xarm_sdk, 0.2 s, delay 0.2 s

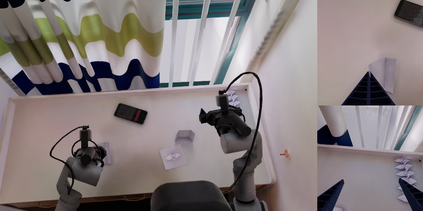R 535 -227 192, 80 11 -59, 13 -99 1, 103. L 423 298 92, 59 6 -81, 6 -100 -3, 1. Camera 41 34 1228, 45 -2 -89, -7 -100 -1
right.set_servo_cartesian([534.8, -227.4, 192.4, 179.4, -54.2, 8.2])
right.set_gripper_position(850)
left.set_servo_cartesian([422.7, 298.4, 91.9, -177.7, -36.1, 1.9])
left.set_gripper_position(10)

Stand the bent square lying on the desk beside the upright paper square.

left.set_servo_cartesian([443.0, 290.7, 112.9, -167.8, -50.1, -12.1])
left.set_gripper_position(0)
